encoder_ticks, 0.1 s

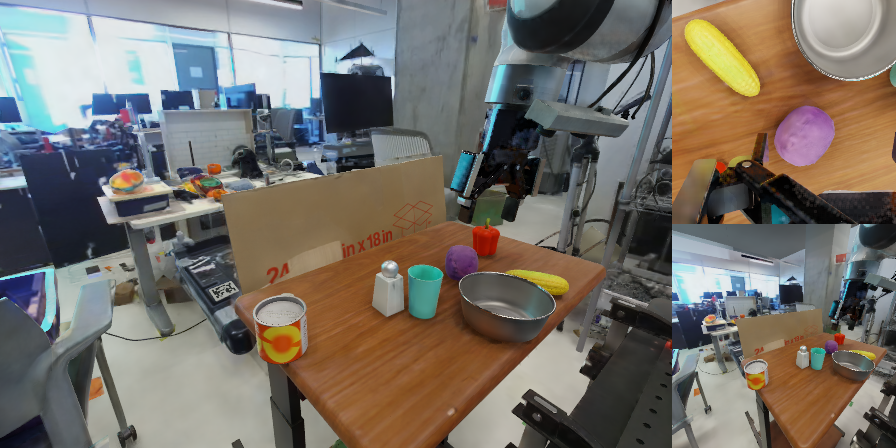R joints -17 15 10 -135 6 153 0, 527 -40 118, 6 10 -99, 21 97 11, 87. Camera 266 426 293, 77 -54 -34, -57 -82 -1
1859,2222,2166,514,2117,3787,2049,87

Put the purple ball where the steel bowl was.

1896,2278,2132,593,2047,3734,2109,87
